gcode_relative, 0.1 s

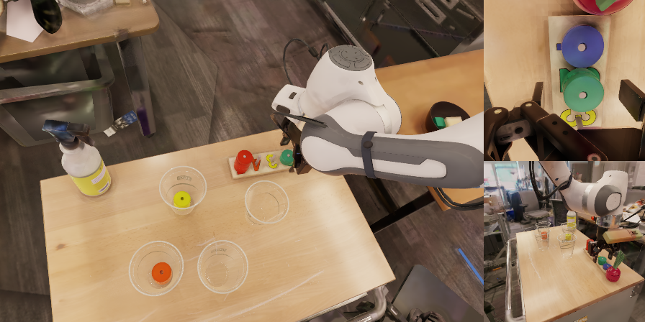R 640 -168 26, 0 -1 -100, -85 53 0, 75. Camera 545 269 704, 21 -43 -87, -70 -69 17

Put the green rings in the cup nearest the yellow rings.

G91 G1 X0.0 Y0.0 Z0.0 A0.0 B0.0 C0.0 S34.5
